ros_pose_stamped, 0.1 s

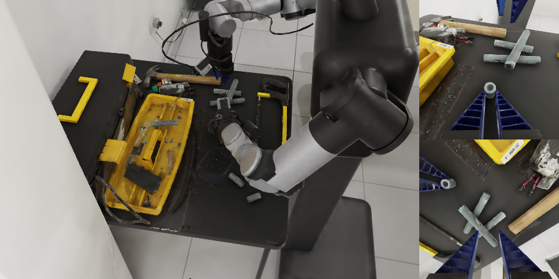R 349 -305 99, 0 0 -100, 76 -65 0, 39. L 328 -178 21, 36 -79 -50, -91 -41 0, 19. Camera 190 763 1080, 11 -62 -78, -98 -19 1
right_pose: {position: {x: 0.3487, y: -0.3047, z: 0.0987}, orientation: {x: -0.907, y: -0.421, z: 0.000, w: 0.002}}
right_gripper: {position: 0.0387}
left_pose: {position: {x: 0.3276, y: -0.1775, z: 0.0213}, orientation: {x: 0.727, y: -0.469, z: 0.421, w: 0.272}}
left_gripper: {position: 0.0193}

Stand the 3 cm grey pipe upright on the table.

right_pose: {position: {x: 0.3491, y: -0.3048, z: 0.0989}, orientation: {x: -0.907, y: -0.420, z: 0.000, w: 0.002}}
right_gripper: {position: 0.0376}
left_pose: {position: {x: 0.3276, y: -0.1764, z: 0.0194}, orientation: {x: 0.729, y: -0.468, z: 0.420, w: 0.270}}
left_gripper: {position: 0.0054}
